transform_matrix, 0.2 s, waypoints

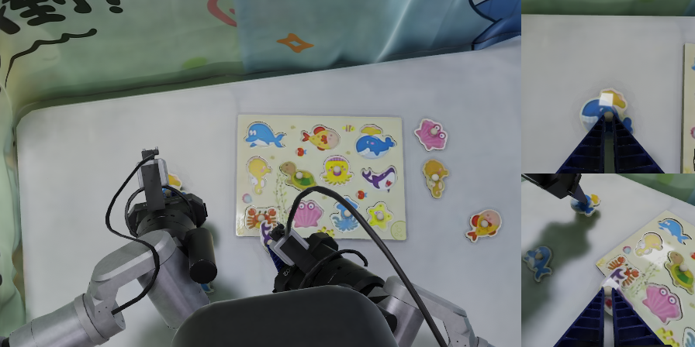R 271 -57 51, 57 51 -64, 66 -75 -1, 11. L 382 106 50, 62 3 -78, 5 -100 0, 11. Camera 123 -13 1134, 24 -4 -97, -15 -99 0
right matrix: 0.485 0.662 0.572 0.271 0.420 -0.750 0.511 -0.057 0.767 -0.007 -0.642 0.051; gripper: 0.011
left matrix: 0.783 0.045 0.620 0.382 0.033 -0.999 0.032 0.106 0.621 -0.005 -0.784 0.050; gripper: 0.011

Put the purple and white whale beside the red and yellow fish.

right matrix: 0.548 0.528 0.649 0.269 0.334 -0.849 0.409 -0.123 0.767 -0.007 -0.641 0.052; gripper: 0.000
left matrix: 0.784 0.013 0.620 0.377 0.008 -1.000 0.011 0.092 0.620 -0.004 -0.784 0.033; gripper: 0.000
